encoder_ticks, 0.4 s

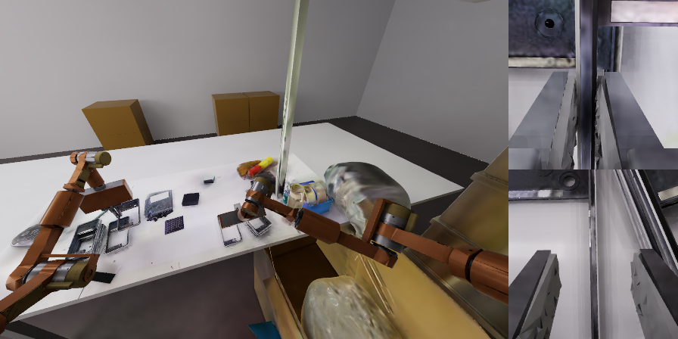R joints 9 87 35 -72 22 81 49, 815 70 86, 53 20 -82, 35 -94 -1, 22. L joints -8 66 -96 -59 -10 117 -30, 847 595 82, 1 2 -100, 52 -85 -1, 4. Base. Camera 368 1 648, 82 0 -57, 0 -100 0
2147,3034,2446,1230,2298,2966,2601,22,1956,2796,960,1382,1936,3384,1704,4,0,0,2048

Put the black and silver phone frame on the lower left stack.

2147,3033,2446,1230,2298,2966,2601,22,1985,2791,946,1346,1931,3396,1708,0,0,0,2048
